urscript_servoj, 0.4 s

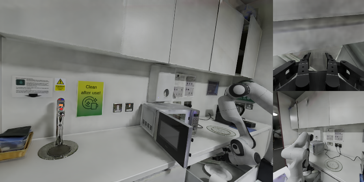R joints 26 54 12 -149 -135 100 144, 332 114 -132, 82 -19 -54, -22 -98 1, 32. Camera -194 1327 489, 84 -53 -10, -52 -85 10
servoj([0.4512, 0.9372, 0.2168, -2.5969, -2.3597, 1.7477, 2.5105])
rq_move(159)

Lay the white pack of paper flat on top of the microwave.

servoj([0.3833, 0.9151, 0.2590, -2.5981, -2.2561, 1.8236, 2.5268])
